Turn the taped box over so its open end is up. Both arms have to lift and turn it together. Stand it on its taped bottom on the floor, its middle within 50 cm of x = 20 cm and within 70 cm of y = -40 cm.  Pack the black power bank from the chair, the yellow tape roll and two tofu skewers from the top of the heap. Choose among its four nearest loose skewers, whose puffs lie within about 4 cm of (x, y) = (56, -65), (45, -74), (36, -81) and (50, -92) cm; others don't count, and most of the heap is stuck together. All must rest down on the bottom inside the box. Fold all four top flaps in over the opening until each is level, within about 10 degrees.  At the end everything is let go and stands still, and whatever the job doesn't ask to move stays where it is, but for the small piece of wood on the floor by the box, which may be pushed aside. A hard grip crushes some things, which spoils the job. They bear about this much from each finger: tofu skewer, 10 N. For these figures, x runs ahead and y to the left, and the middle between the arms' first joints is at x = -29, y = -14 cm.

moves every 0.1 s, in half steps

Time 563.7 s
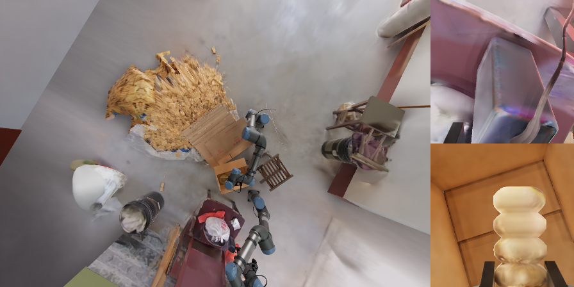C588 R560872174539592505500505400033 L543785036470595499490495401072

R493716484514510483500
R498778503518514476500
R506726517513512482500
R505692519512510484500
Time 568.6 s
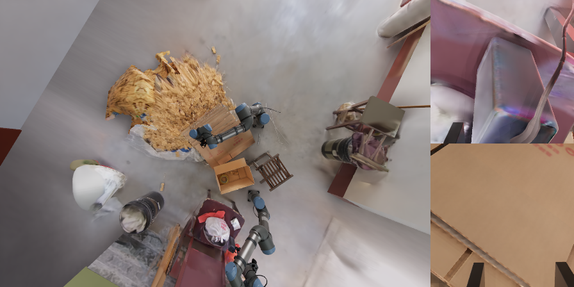C588 R479857275532593484467495406046 L543785036470595499490495401072

R417522798505516512500
R431520767506514510500
R460518763505514507500
R483520792507514508500
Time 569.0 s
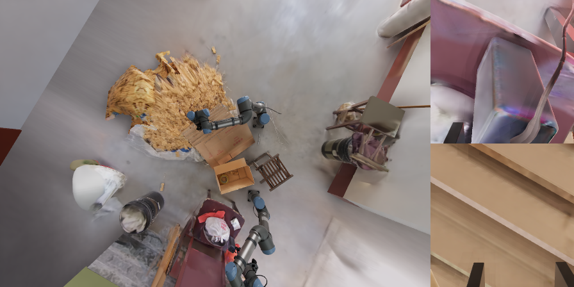C588 R468861324525596484459496409046 L543785036470595499490495401072

R488518763505514507500
R514514738506512506500
R535516746507512504500
R532514719507510504500
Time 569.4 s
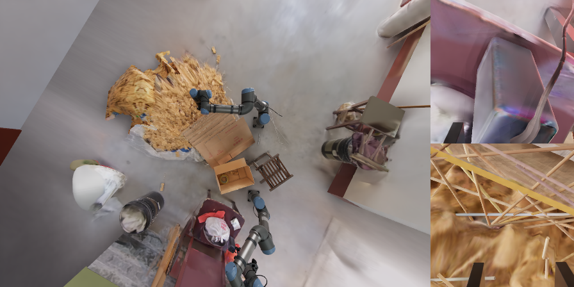C588 R470864373520597486452498412046 L543785036470595499490495401072

R543510679507508504500
R548510666505508503500
R562510690506510501500
R540506612503506502500
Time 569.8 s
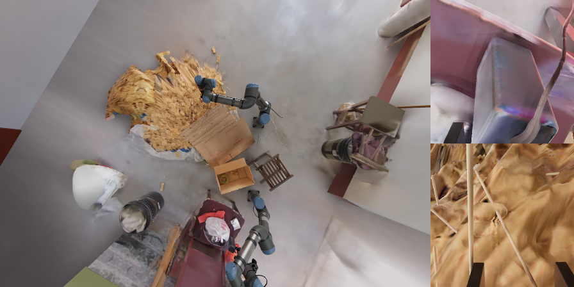C588 R479866403518598489447500415046 L543785036470595499490495401072

R519502548
R505500512
hold
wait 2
R499532502495500493500
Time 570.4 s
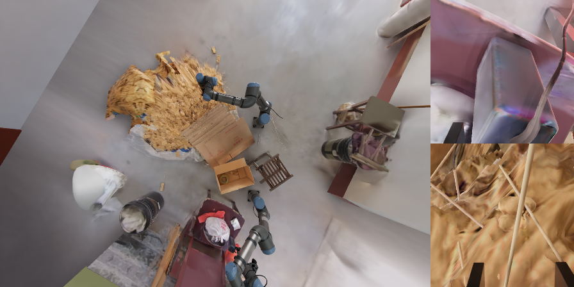C588 R480867407518598489447500415046 L543785036470595499490495401072

R497594501487502479500
R497622501483502474500
R498584499489502482500
R500528500497500494500
